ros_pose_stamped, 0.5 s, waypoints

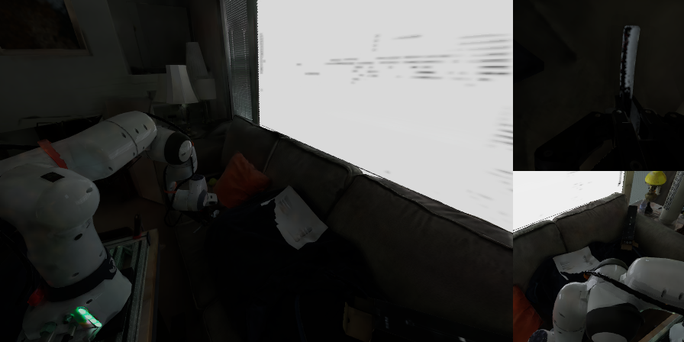R 301 546 144, 0 15 -99, -62 77 12, 12. Camera 282 -447 969, 29 84 -46, 94 -34 -2
pose: {position: {x: 0.3010, y: 0.5464, z: 0.1439}, orientation: {x: -0.328, y: 0.941, z: 0.073, w: 0.025}}
gripper: {position: 0.0119}

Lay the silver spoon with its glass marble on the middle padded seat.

pose: {position: {x: 0.3054, y: 0.5480, z: 0.1403}, orientation: {x: -0.325, y: 0.942, z: 0.082, w: 0.036}}
gripper: {position: 0.0000}
